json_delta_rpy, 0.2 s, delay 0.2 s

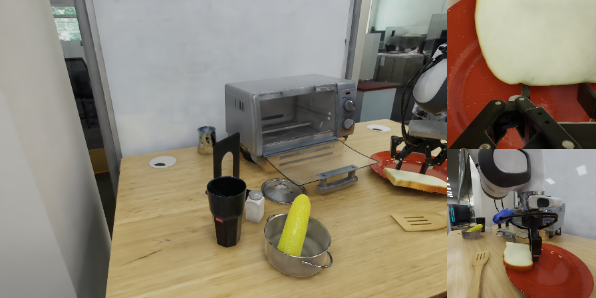R 426 -318 27, 7 -5 -100, 92 39 5, 56. Camera 308 528 407, 66 -63 -41, -70 -72 -3

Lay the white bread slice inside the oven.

{"arm": {"position": {"x": -0.5, "y": -1.3, "z": 29.7}, "rotation": {"roll": -0.4, "pitch": 0.3, "yaw": 0.3}, "grip": 0.63}}
